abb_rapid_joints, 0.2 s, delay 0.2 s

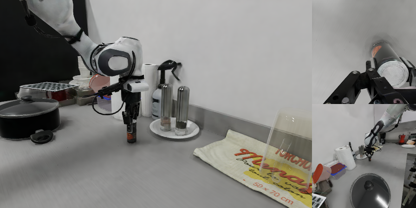R joints 6 52 -10 -85 9 137 52, 709 -26 62, 0 0 -100, 85 52 0, 41. Camera 268 -605 399, 67 68 -31, 71 -70 2
MoveAbsJ [5.7,52.2,-9.8,-85.2,9.0,137.0,52.3], vmax, fine, tool0;
g_MoveTo 40.9;

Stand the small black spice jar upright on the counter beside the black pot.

MoveAbsJ [6.2,49.3,-10.2,-87.2,8.7,136.0,52.6], vmax, fine, tool0;
g_MoveTo 0.7;
